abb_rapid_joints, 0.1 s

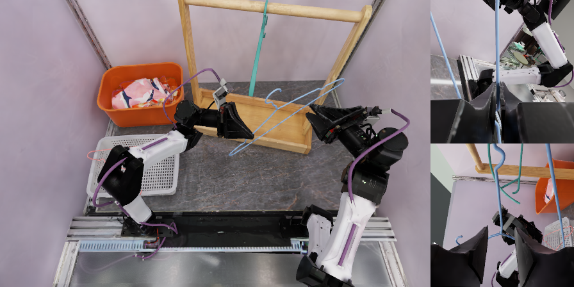R joints -28 39 60 -17 -53 92, 223 -239 438, 89 45 4, 5 0 -100, 34. L joints -38 95 65 59 66 -59, 208 -70 354, -29 -94 20, -77 35 54, 4. Camera -175 10 956, 50 3 -86, 1 -100 -3
T_ROB_R: MoveAbsJ [-27.5,38.9,59.5,-16.6,-52.6,92.1], vmax, fine, tool0;
T_ROB_R: g_MoveTo 34.3;
T_ROB_L: MoveAbsJ [-38.3,95.4,65.4,58.5,66.1,-59.3], vmax, fine, tool0;
T_ROB_L: g_MoveTo 4.2;

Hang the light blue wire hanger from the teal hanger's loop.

T_ROB_R: MoveAbsJ [-28.1,38.9,58.6,-14.8,-53.4,92.1], vmax, fine, tool0;
T_ROB_L: MoveAbsJ [-38.3,95.7,65.1,58.8,66.3,-60.1], vmax, fine, tool0;
T_ROB_L: g_MoveTo 0.0;
